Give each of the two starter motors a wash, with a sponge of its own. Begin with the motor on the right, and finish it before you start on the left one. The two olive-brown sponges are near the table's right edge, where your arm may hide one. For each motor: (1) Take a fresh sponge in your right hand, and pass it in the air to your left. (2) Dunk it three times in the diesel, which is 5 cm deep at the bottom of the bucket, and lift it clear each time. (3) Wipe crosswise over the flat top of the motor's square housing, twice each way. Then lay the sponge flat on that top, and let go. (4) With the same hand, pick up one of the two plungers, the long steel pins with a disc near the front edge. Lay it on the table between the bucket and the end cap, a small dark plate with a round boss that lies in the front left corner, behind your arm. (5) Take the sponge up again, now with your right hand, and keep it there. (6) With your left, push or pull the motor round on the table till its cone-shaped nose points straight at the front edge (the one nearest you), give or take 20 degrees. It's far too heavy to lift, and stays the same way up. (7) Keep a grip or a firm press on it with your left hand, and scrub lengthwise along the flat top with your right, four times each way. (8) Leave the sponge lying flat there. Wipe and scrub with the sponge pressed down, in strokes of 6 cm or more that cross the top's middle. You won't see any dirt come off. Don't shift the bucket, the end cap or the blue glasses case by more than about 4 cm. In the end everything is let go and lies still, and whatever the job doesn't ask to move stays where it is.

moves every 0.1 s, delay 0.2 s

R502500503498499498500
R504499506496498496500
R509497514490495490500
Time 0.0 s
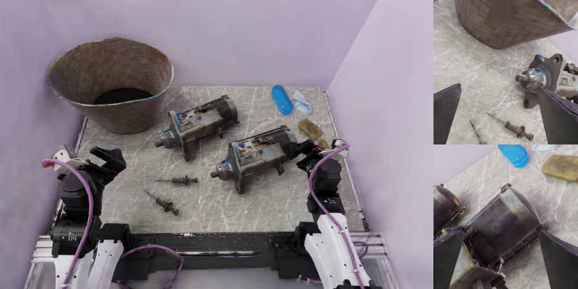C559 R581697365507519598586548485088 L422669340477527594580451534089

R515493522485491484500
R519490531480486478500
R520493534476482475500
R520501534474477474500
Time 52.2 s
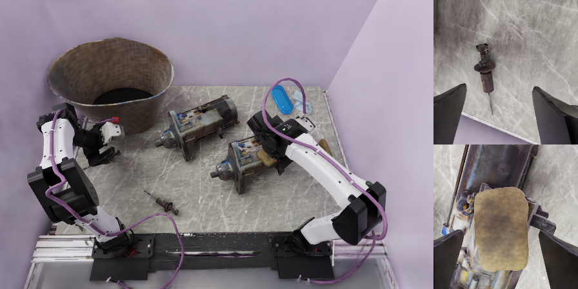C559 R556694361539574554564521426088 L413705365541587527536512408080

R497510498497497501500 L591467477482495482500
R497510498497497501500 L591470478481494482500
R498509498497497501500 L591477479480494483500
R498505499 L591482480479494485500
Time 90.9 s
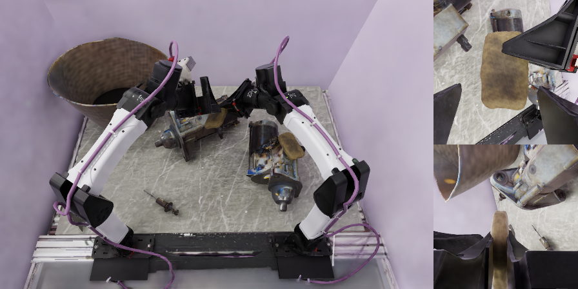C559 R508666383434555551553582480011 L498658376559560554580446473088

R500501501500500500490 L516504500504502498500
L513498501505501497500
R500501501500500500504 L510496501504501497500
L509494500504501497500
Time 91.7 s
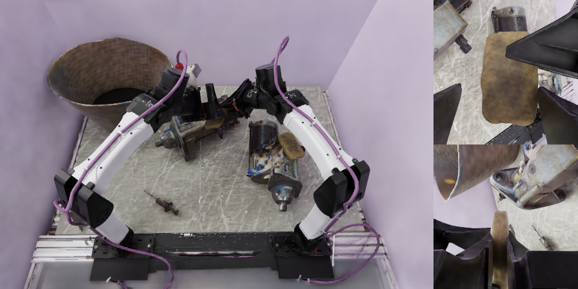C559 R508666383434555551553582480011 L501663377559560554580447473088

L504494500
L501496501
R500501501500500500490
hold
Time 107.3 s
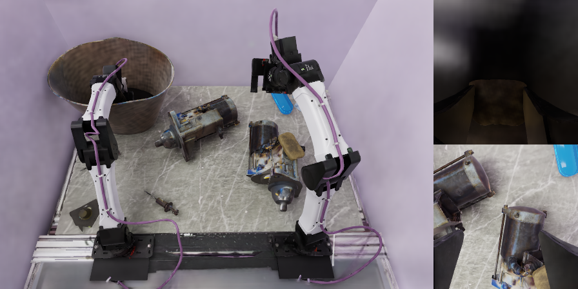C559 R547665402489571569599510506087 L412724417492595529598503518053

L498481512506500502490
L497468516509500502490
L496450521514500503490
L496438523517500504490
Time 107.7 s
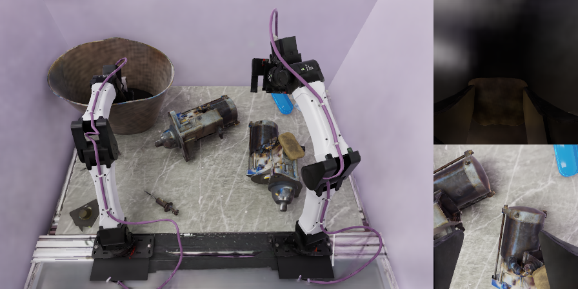C559 R547665402489571569599510506087 L412722418492595531598502518053

L496429521519500505490
L496419519522500506490
L498411515525500506490
L499407512526500507490
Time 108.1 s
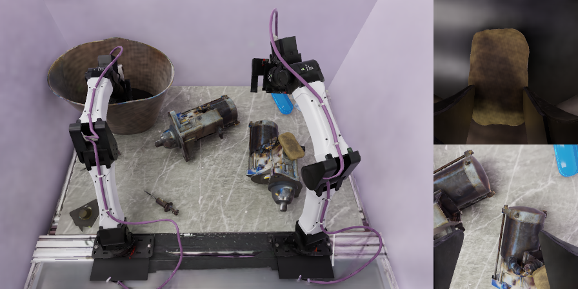C559 R547665402489571569599510506087 L411710423490590542598502519053

L501404508528500507490
L502403507529500507490
L508405503529501508490
L512408500528501508490
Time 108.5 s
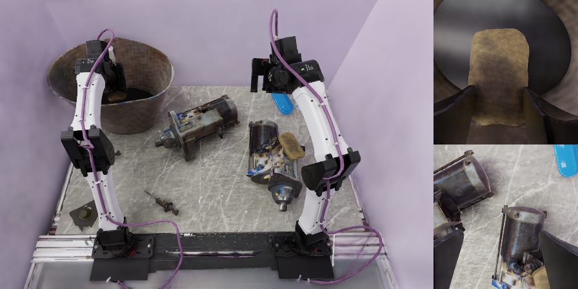C559 R547665402489571569599510506087 L410686424487580559598501520053

L526422496523506507490
L537435493518511507490
L555456488511518507490
L568471484506524508490
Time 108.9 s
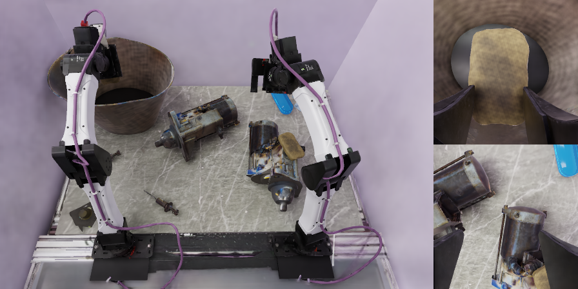C559 R547665402489571569599510506087 L415658419485561578598502517053

L578486479502529509490
L583495476500532509490
L584505473499533509490
L584510473499533509490
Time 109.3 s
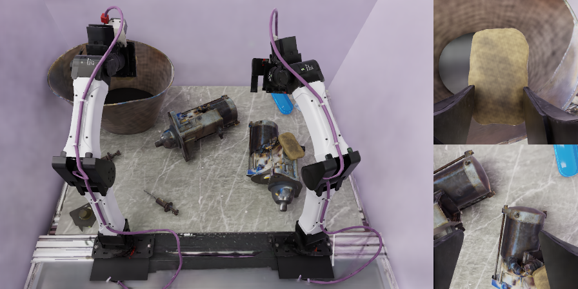C559 R547665402489571569599510506087 L434651414498558581600507497053

L584514473500533508490
L584515475502533508490
L582518476503532507490
L582518478505532505490
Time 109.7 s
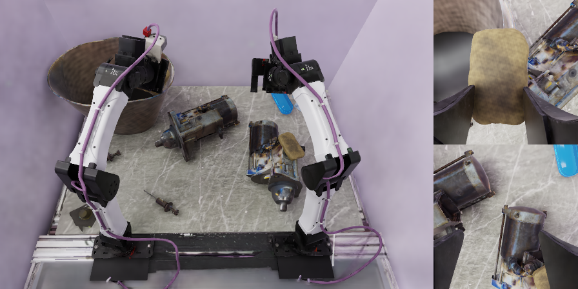C559 R547665402489571569599510506087 L462658402521565573591513462053

L581521480506531504490
L581524481507530503490
L575529484507528502490
L569534486507526501490
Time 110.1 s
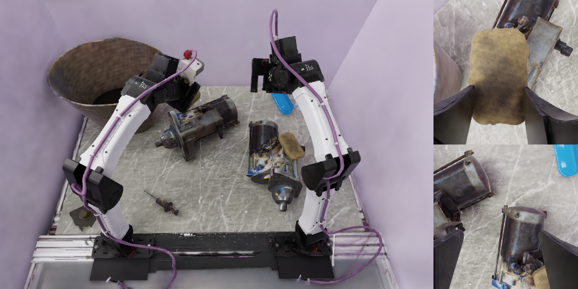C559 R547665402489571569599510506087 L482667393535569563577517439053

L549537496507519499490
L532539503507513498490
L520524509508508497490
L515506511509506496490
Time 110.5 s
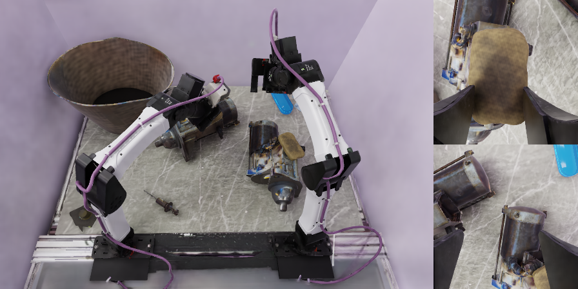C559 R547665402489571569599510506087 L499681385545571553561519423053

L516488511509505495490
L515485510509504495490
L512488507507504496490
L512489506506503496490
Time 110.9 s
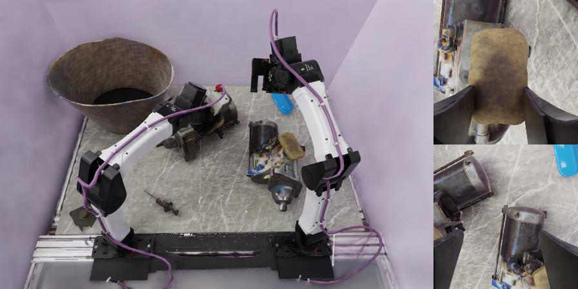C559 R547665402489571569599510506087 L500688386547571553559520422053

L510491505505503497490
L508494502503502498490
L506496500
L503498499
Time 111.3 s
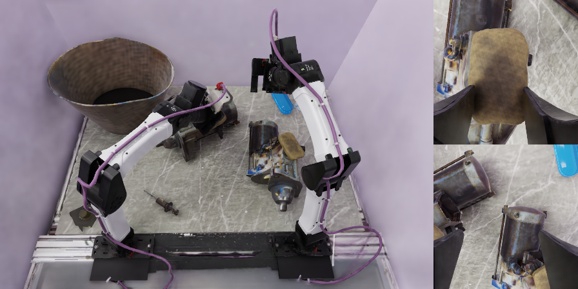C559 R547665402489571569599510506087 L502686388549567555558522421053

hold
hold
hold
hold
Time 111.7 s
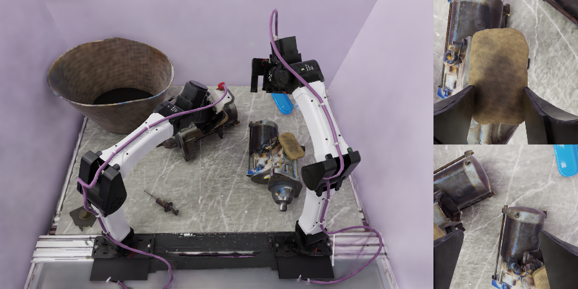C559 R547665402489571569599510506087 L503685387551566555557522421053

L499511499
L499522499500498499490
L499530500
L497533501
L497528504500499500490
L497525505500498500490
L493527502497498502490
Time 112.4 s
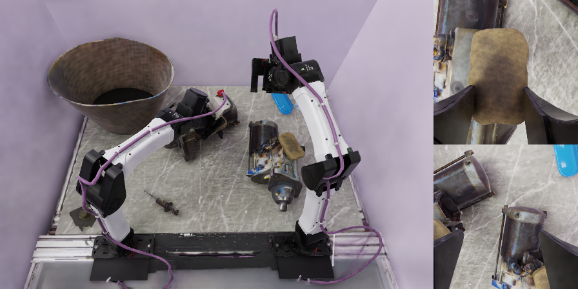C559 R547665402489571569599510506087 L503694387550567555557522421053

L490531499495497504490
L487526504495497504490
L485523509495497504490
L479518521496496504490
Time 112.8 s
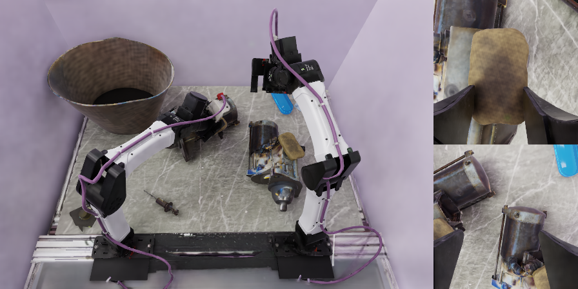C559 R547665402489571569599510506087 L503696387551566555557522421053

L473515532497496504490
L469511542497496505490
L466512545496496505490
L468515538495496506490
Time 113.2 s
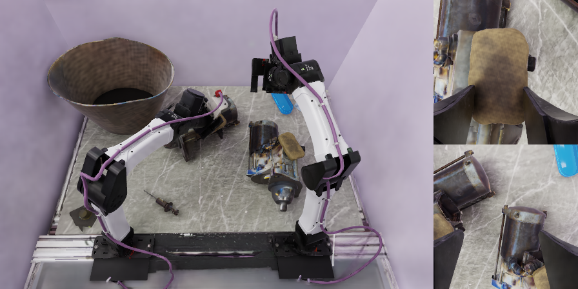C559 R547665402489571569599510506087 L500694393552564556557523421053

L472517529494498506490
L481522513492499506490
L487526501490500505490
L495531485489501505490
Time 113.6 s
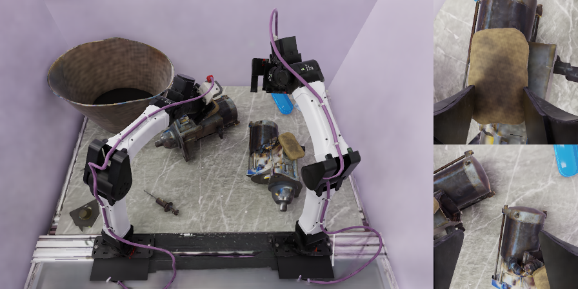C559 R547665402489571569599510506087 L495692404551563558559524423053

L502533473488501504490
L508536461489501505490
L512538450489501505490
L515539443489500506490
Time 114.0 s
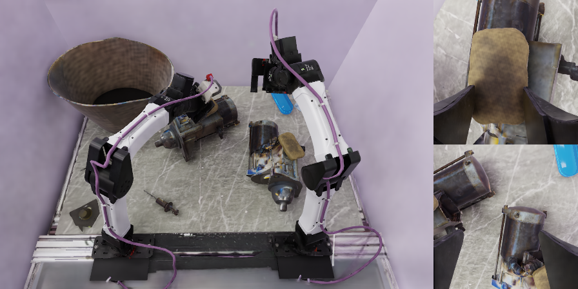C559 R547665402489571569599510506087 L495692404551564558558524422053

L513541444488499506490
L505537459490496506490
L498534469490495506490
L488528489492493506490
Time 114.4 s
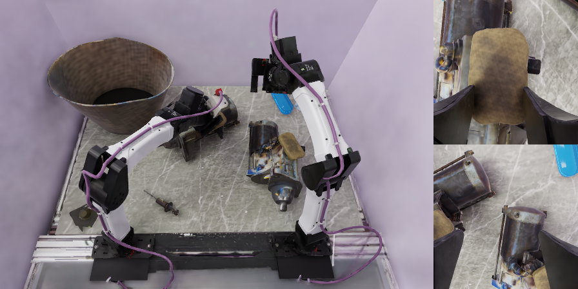C559 R547665402489571569599510506087 L503695389554565554554523419053

L481523503494492506490
L474518517495492505490
L468514529495493505490
L464511540495493505490
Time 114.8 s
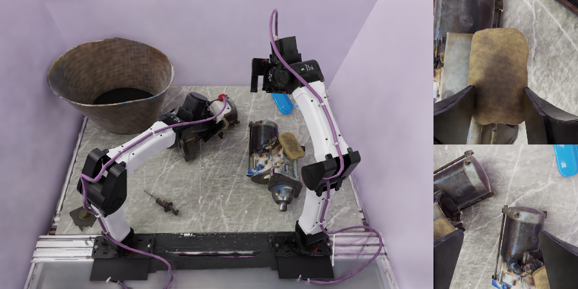C559 R547665402489571569599510506087 L504696387553565555555523419053

L461511547495494505490
L467514539494496505490
L472517530493498505490
L482522513491500506490
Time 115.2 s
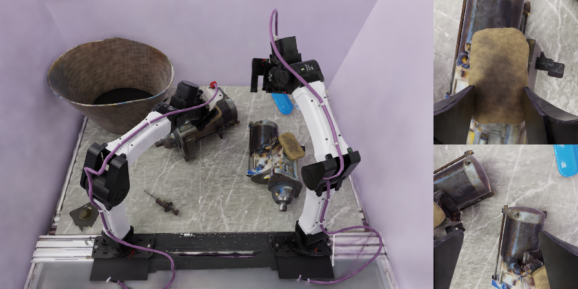C559 R547665402489571569599510506087 L497693399551563558559524423053

L488526501490501505490
L496531484489501505490
L502533473489502505490
L508536461489501505490
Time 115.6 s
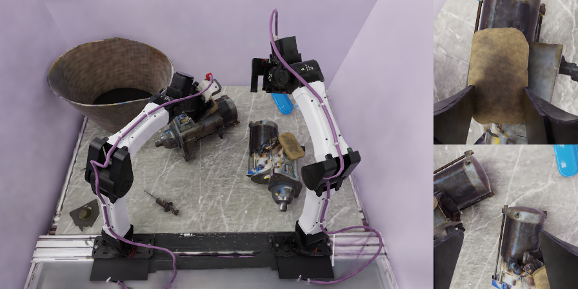C559 R547665402489571569599510506087 L494692405551564557559523422053

L512538449489501505490
L515539443489500506490
L514541445489499506490
L506537460490496506490
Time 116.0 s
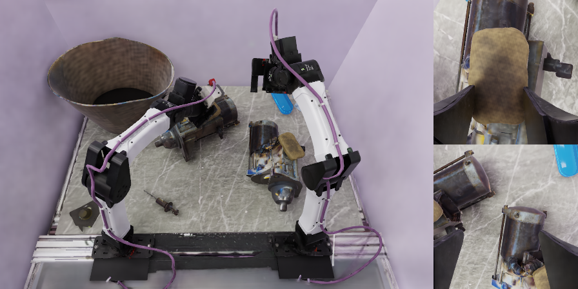C559 R547665402489571569599510506087 L498693398553564556556524421053

L499534470491495505490
L493531481491492505490
L490528487491489504490
L489525493492482502490
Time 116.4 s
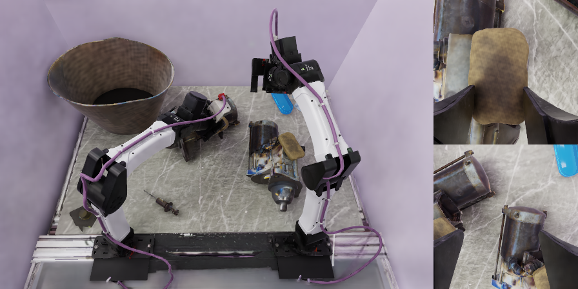C559 R547665402489571569599510506087 L504696387553564555555523420053

L488522498494476501490
L486519504497468499490
L485515509498462498490
L482512516500455496490
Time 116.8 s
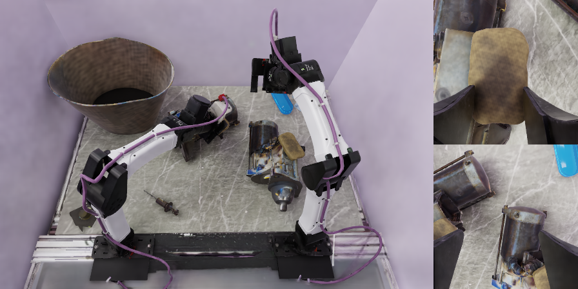C559 R547665402489571569599510506087 L506697387548564560565520427053

L479510521502450495490
L479509525503449495490
L480508527504448495490
L479508524504452496490
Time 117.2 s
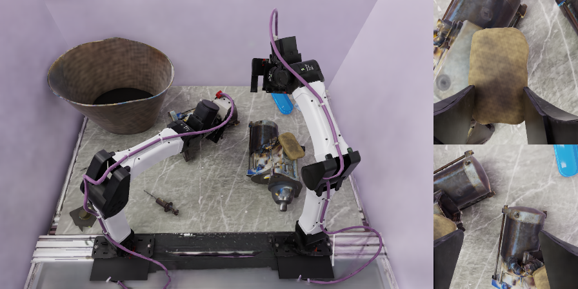C559 R547665402489571569599510506087 L505695389529559575587516454053

L478508519504456498490
L478509512502465500490
L480509508501473501490
L482511504500481503490
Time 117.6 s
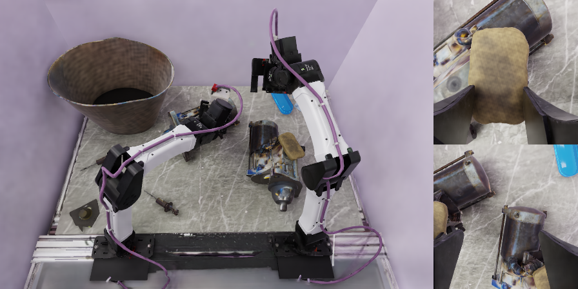C559 R547665402489571569599510506087 L504694396506555583598511486053

L484511502500487504490
L487512501499490505490
L490512501499493505490
L491512501499494505490
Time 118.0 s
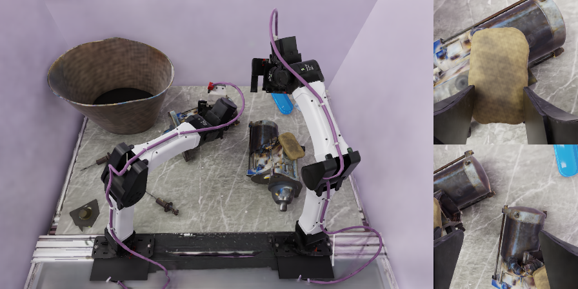C559 R547665402489571569599510506087 L501693397495554584600508500053

L492511501499494505490
L492511501499495505490
L492509500499496504490
L493508499498498503490
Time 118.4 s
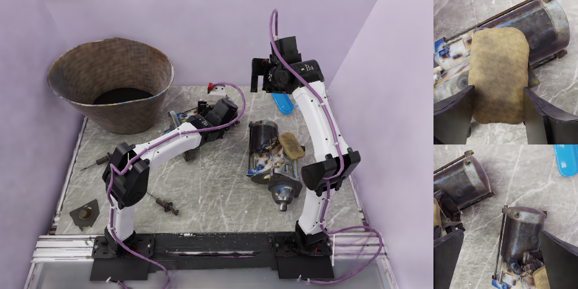C559 R547665402489571569599510506087 L501694397492553584600509504053

L494508499498499503490
L494508499498499503490
L495507499498500503490
L496507499498500503490
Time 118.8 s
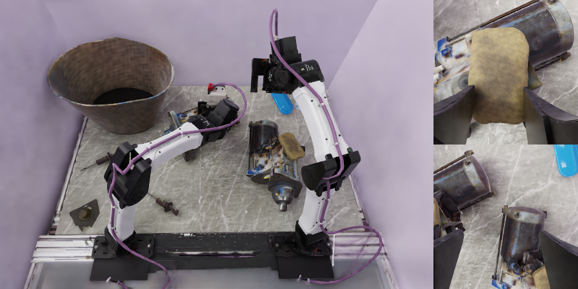C559 R547665402489571569599510506087 L500694397490552585599510506053

L497506498498500502490
L497506498498500502490
L497506498498500502490
L498506498498500502490
L498506498
L498505498
L499504499
L499503499
L500501499499500501490
L500498500500500500490
L500498500500500500530
L500498500500500499530
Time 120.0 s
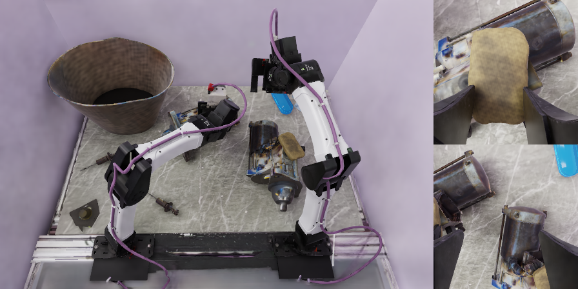C559 R547665402489571569599510506087 L500695397489552585599511506053

L501497500500500499532
L504496502501501497509
L505495502501501497506
L505495503501501496500
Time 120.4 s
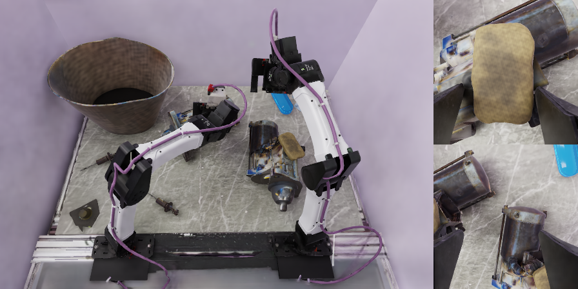C559 R547665402489571569599510506087 L499695397486553584599514507087

L506495503501501496500
L506495503501502496500
L506491502501501496500
L506488501501501496500
L506474499501501496500
L506460497502501496500
L506446496503501496500
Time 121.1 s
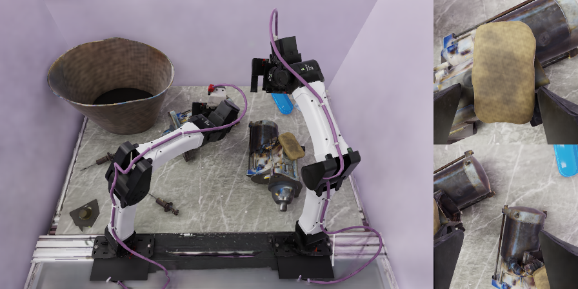C559 R547665402489571569599510506087 L499696396486554583599515507088

L505438494504501496500
L500447489501504499500
L496458483498507503500
L490476474493514510500
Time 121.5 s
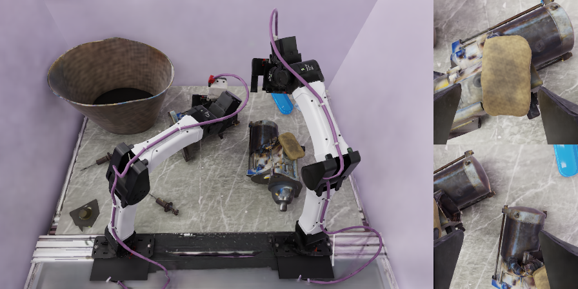C559 R547665402489571569599510506087 L499685396487554583599514507088

L486483469489520515500
L483486465488525518500
L479489462486528519500
L476495460485529521500
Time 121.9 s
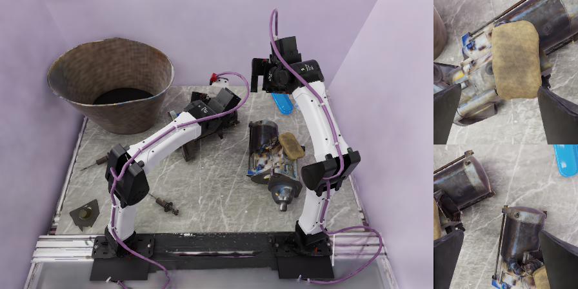C559 R547665402489571569599510506087 L497684391488562578596526495088

L475500461484531521500
L476503461485533520500
L475505461484534518500
L475503462485535515500
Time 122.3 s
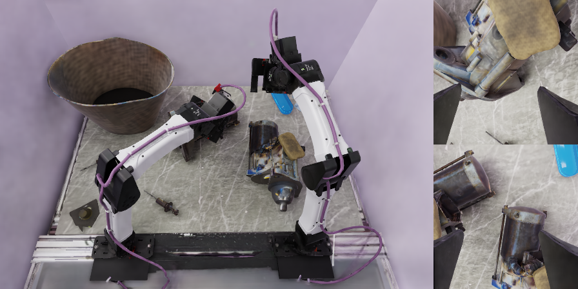C559 R547665402489571569599510506087 L491687381491574567584542465088

L475502464485536512500
L474504464485538510500
L475506463485539508500
L476508462484540507500
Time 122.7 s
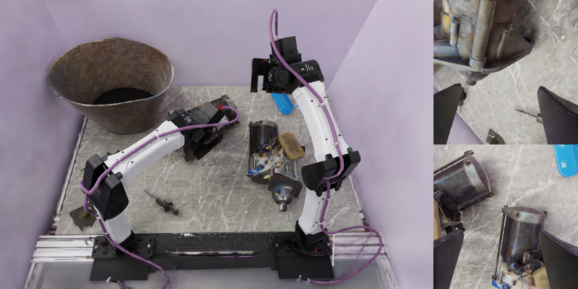C559 R547665402489571569599510506087 L483694369495585553560545433088

L478509462484540506500
L479510462484541505500
L478512461484541503500
L477513459485542500500
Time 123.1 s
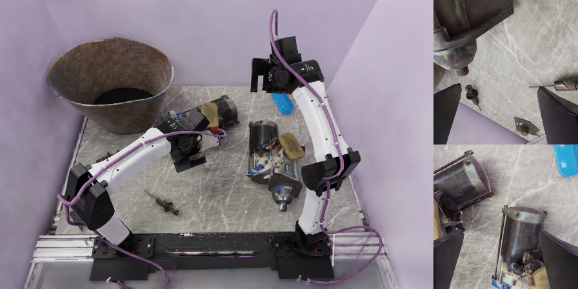C559 R547665402489571569599510506088 L474699358500593536529534411088

L476514458486542496500
L476515456486543492500
L477516456486543489500
L480519455485543486500
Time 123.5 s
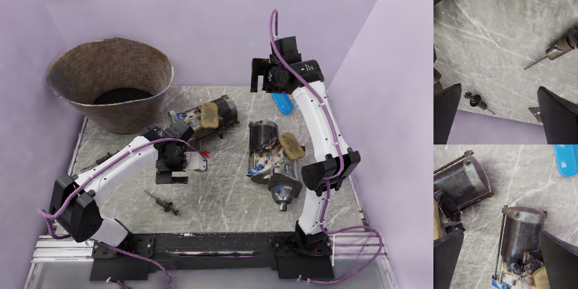C559 R547665402489571569599510506088 L463706344506599515492515402088

L482522455485543485500
L495531463489537487500
L507539472492530490500
L514529484497521492500
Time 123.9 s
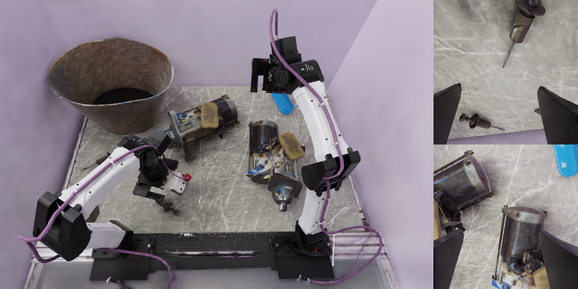C559 R547665402489571569599510506088 L453714331515599494461500408088

L516515496501513492500
L516503503504508492500
L513499502503506492500
L511499500502505493500
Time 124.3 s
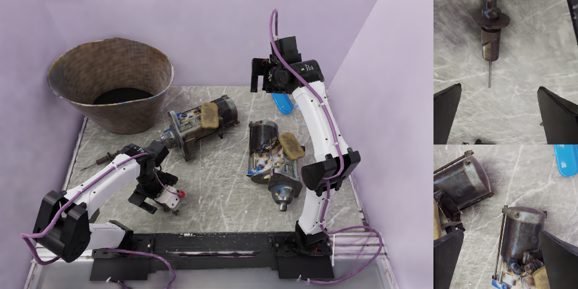C559 R547665402489571569599510506088 L453721327515598487449496414088

L511499499501504494500
L509499498501503495500
L506499498501502496500
L503499498
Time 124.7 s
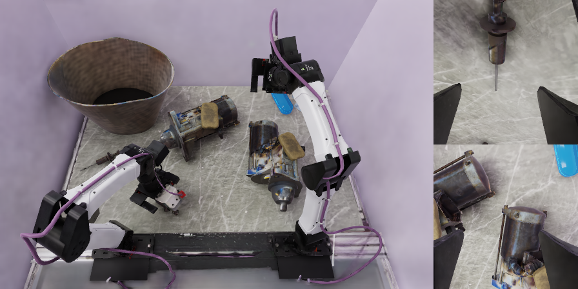C559 R547665402489571569599510506088 L455721327518597487446499416088

hold
hold
hold
hold
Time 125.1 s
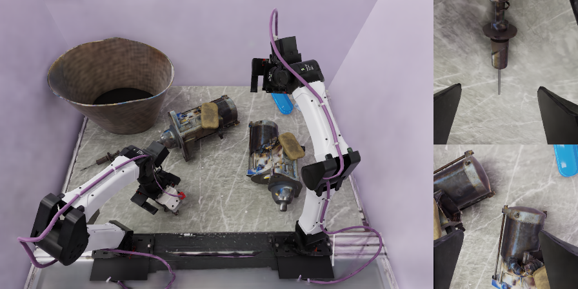C559 R547665402489571569599510506088 L456721327521597488445502417088

L500505500
L500509500500501501500
L503520499500502501485
L505529498500503501485
L507533499500503501477
L507532501501502501487
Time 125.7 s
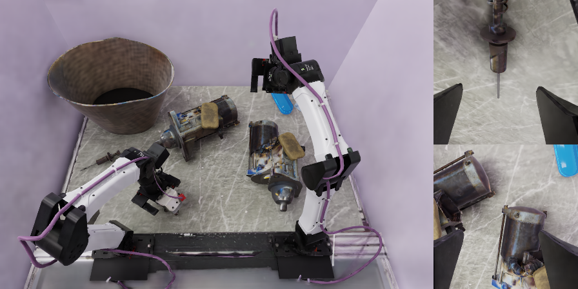C559 R547665402489571569599510506088 L456724326521597487444501417080

L508525504502501500482
L508520505503499499490
L506514505502498500489
L504511504502498500495
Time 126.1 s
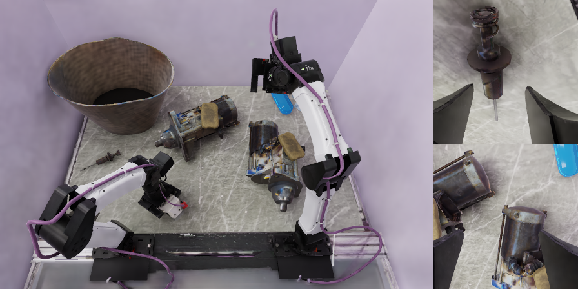C559 R547665402489571569599510506088 L458733324520597485440500420057

L502507503501498501494
L500505502
L499503501
L499502500
